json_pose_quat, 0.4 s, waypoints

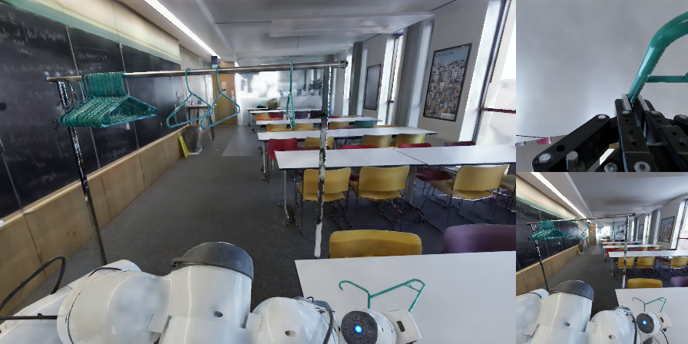R 608 -443 81, 72 -9 -68, 10 99 -3, 9. Camera -49 -525 772, 71 64 -31, 66 -75 -3
{"arm": {"position": [0.608, -0.443, 0.081], "rotation": [0.396, 0.040, 0.917, -0.033], "gripper": 0.009}}

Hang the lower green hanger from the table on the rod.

{"arm": {"position": [0.597, -0.433, 0.095], "rotation": [0.384, 0.053, 0.921, -0.019], "gripper": 0.000}}
